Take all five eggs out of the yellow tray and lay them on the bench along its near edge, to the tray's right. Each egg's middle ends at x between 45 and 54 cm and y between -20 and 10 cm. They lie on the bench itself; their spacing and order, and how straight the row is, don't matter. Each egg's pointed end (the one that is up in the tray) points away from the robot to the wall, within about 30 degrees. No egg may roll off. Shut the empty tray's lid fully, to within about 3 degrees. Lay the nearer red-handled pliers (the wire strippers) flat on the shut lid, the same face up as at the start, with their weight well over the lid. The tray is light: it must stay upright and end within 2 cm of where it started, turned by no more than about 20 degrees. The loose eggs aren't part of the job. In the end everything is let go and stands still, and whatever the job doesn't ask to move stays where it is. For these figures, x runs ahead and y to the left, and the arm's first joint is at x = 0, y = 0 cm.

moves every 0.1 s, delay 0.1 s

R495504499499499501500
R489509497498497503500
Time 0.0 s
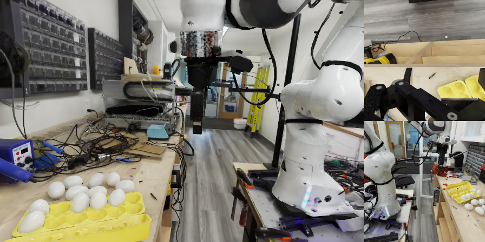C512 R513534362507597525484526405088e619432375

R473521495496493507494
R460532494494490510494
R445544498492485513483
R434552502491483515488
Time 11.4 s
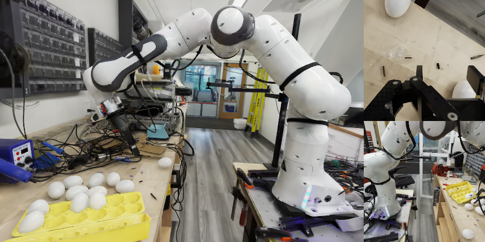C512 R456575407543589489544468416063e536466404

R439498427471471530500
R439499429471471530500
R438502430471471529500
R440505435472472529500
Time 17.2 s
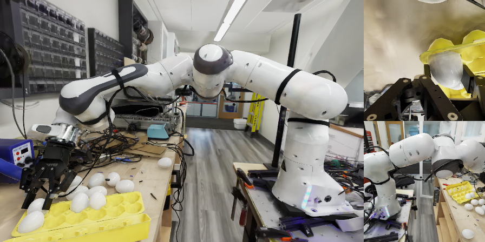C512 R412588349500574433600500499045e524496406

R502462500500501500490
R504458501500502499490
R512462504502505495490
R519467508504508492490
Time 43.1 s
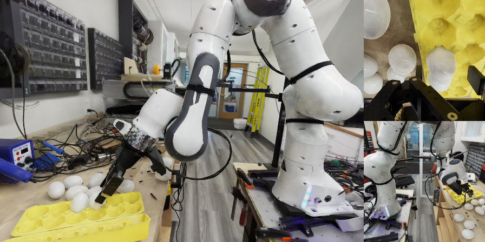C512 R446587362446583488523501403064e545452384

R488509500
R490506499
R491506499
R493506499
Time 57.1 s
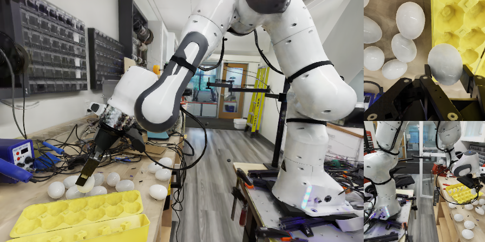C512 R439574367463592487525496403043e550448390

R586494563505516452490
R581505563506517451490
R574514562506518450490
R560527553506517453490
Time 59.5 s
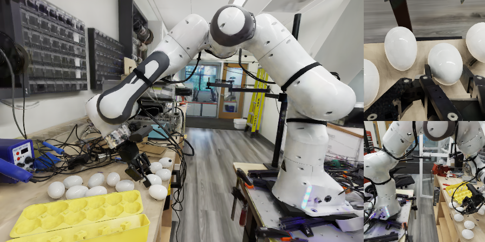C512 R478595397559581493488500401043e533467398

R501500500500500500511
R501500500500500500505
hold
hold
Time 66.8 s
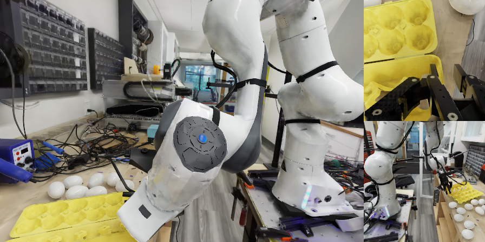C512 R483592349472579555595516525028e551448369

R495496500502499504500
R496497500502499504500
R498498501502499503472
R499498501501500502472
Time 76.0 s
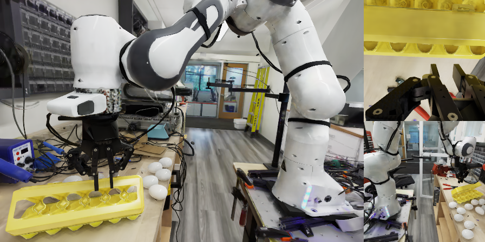C512 R458567345500600502593499536026e552446392

R480517526
R481519528
R481522527
R482525526
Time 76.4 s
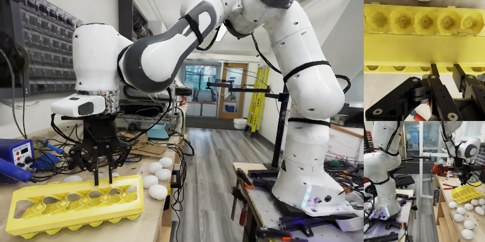C512 R455569353500600502594499535026e551448395

R483529524
R483532522
R485534519
R485535516
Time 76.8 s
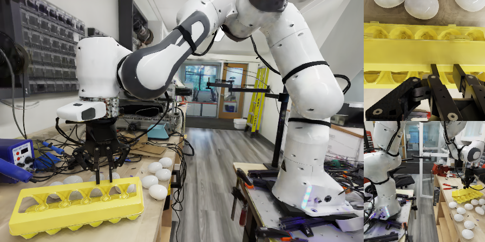C512 R452574360500600502594499535026e548450397

R487533513
R488530510
R490526506
R491522504
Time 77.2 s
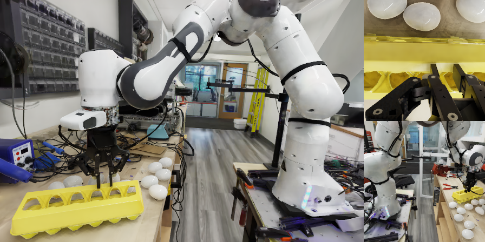C512 R451579364500600501594499535026e546453399

R492518502
R492515501
R493514501
R493514501
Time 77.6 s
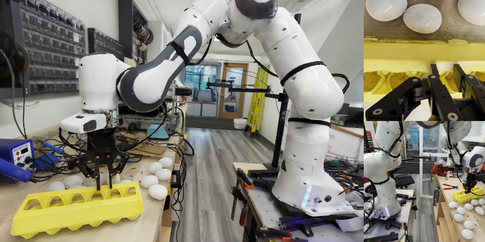C512 R450580364500600501594500535026e545454400

R494513500
R496510500
R497506499
R500504499
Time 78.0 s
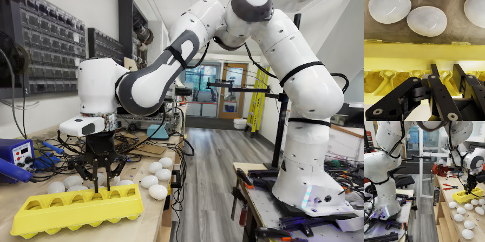C512 R448582364499600500594501535026e543456401

R502504499
R502504499
R503504499
R503499499
R503493499
R503483498500501500500
R504472497499502500500
R506466493498507500507
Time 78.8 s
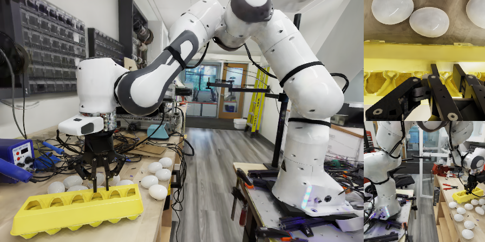C512 R447581364499600499594502535026e544455401

R510463491498512500507
R515469487498519500523
R520476483498525500518
R526484475497531501532
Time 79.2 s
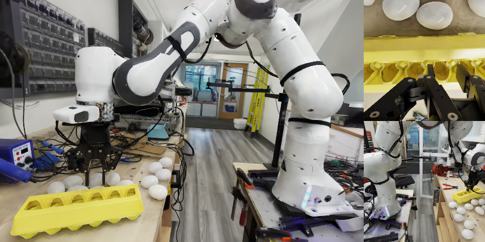C512 R446575360497600495597504523046e546453400

R529489469496535502523
R532491463495539503518
R534491461495542504508
R535490460495545504500
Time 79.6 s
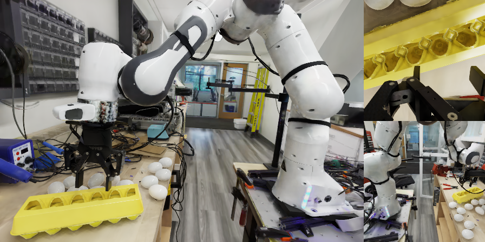C512 R450574347492599489599507488073e548450396

R535490460495547504500
R535490461495548504500
R534489462495549504500
R532490465495549504500
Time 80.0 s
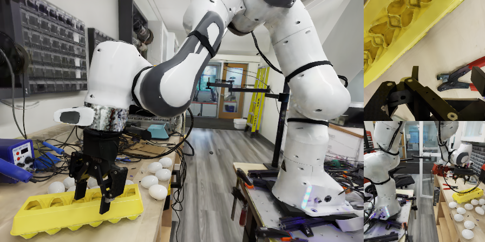C512 R456575332483598487584507446072e551446387

R530490468495548505500
R527492474495545505500
R525494478495544505500
R522497485495540505500
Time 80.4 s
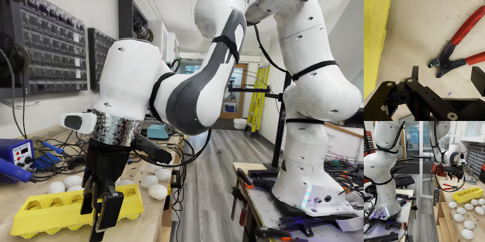C512 R462575319474596490553505415072e554444377

R519498489495538505500
R516499495495533504500
R513498499496529503500
R511496504497522502500
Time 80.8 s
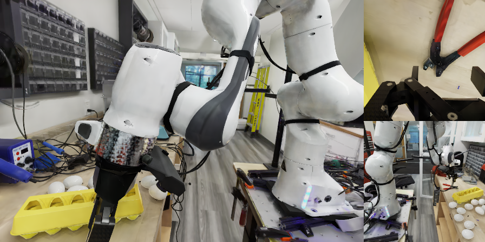C512 R464577314469595494527503404072e556444370

R509494506497517502500
R508493507498512502500
R507492508499508501500
R508492507500506501500
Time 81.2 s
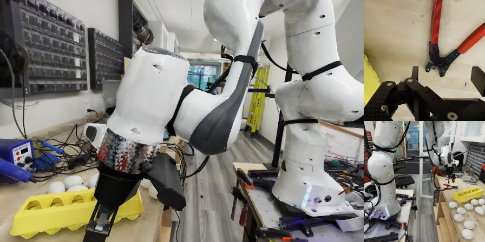C512 R465578313466594497513501401072e556444368

R509492507500504500500
R509492507500504500500
R509492506500503500500
R508494506
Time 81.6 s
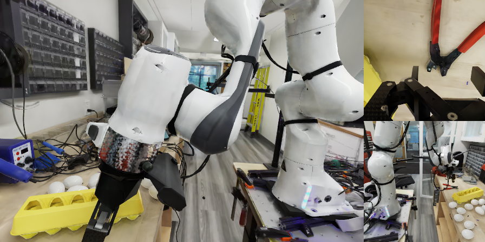C512 R465577314466594497510500400072e557444368

R505496504
R503499503
hold
hold
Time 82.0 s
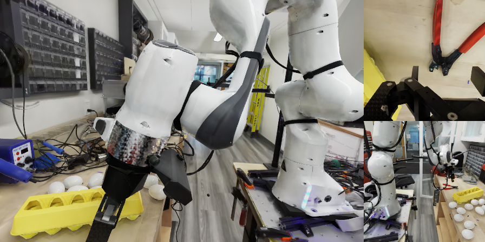C512 R467576315466594497509500400072e560442369

R499502500
R498502499
R498502499
R498502499
R498501499
R498501499
R498501498
R498501498
R498501498
R498501498
R498501498
R498501498
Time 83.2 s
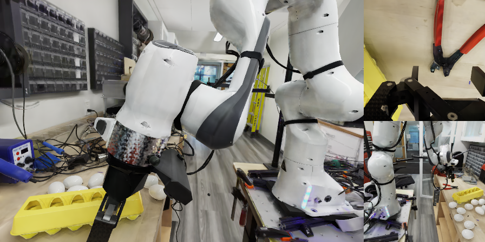C512 R467576315466594498508501400072e560442369

R499501498
hold
hold
hold
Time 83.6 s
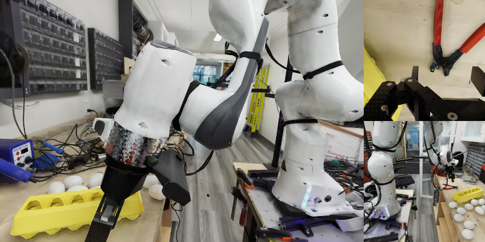C512 R467576315466594498508500400072e559442369

hold
hold
hold
hold
R502516502500500500480
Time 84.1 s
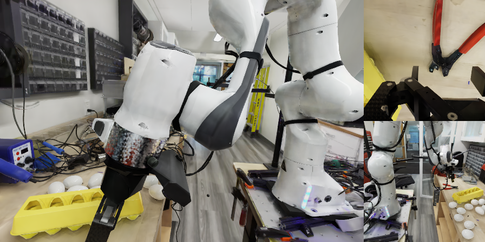C512 R467576315466594498509501400072e558443368

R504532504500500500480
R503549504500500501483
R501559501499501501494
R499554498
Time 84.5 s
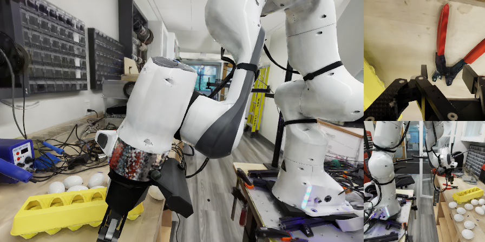C512 R469586317467594500510503401052e555446366

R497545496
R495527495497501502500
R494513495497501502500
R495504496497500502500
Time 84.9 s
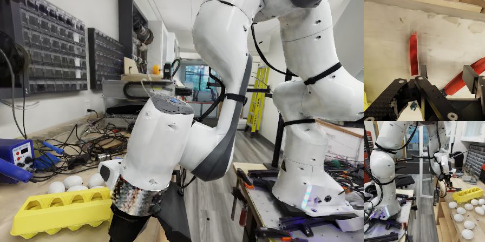C512 R469598316468595500509503400053e549452361

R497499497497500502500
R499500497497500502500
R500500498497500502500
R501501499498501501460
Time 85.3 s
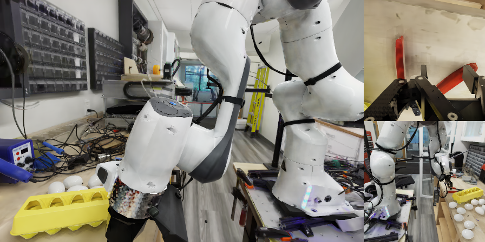C512 R467597316466594499510502400053e548453361

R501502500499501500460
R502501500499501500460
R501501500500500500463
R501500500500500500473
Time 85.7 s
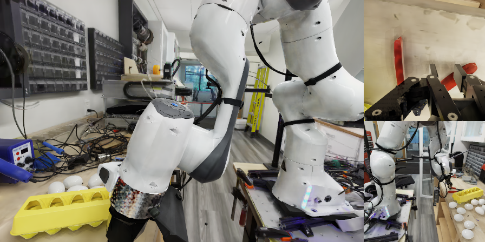C512 R468598316466594498509501400019e548453360

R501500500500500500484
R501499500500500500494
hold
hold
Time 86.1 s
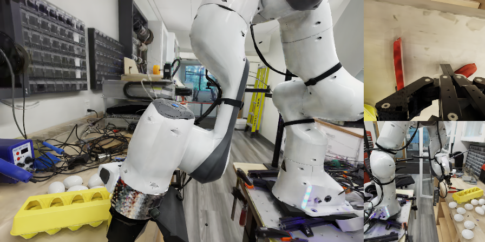C512 R468598315466594498509501400002e548453360

hold
R502494501
R503489502
R502478509500501500514
R501466516500502500514
R495462528500503499540
R491461538501503499538
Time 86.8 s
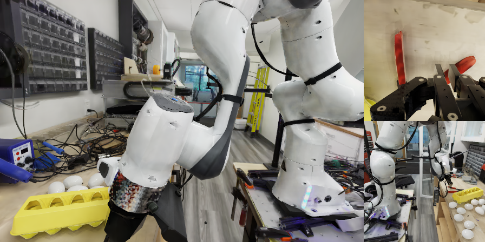C512 R466593317465593497507499400017e550451363

R488469542502503498536
R488478542503503498528
R493487532503501498517
R498494522503500498508
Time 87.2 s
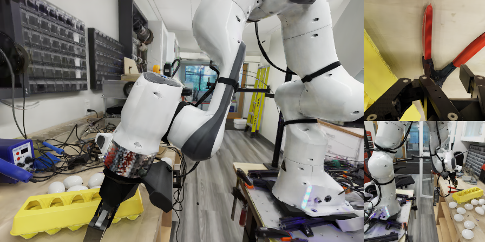C512 R459585328464593498502499400053e552448369

R503496512502500497500
R506497506502499497500
R507497504502499497500
R507497504502499498500
